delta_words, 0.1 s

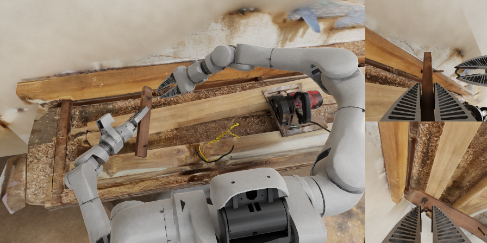R -87 917 685, -71 70 6, 37 45 -81, 22. L -168 982 638, 48 26 84, 67 -72 -16, 27. Camera 1203, 0 86 51, 100 0 0

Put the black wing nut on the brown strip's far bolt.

R left 6 up 4 near 2 tipaway 2 ccw 4 tipleft 1 close 22 L tipaway 0 close 27
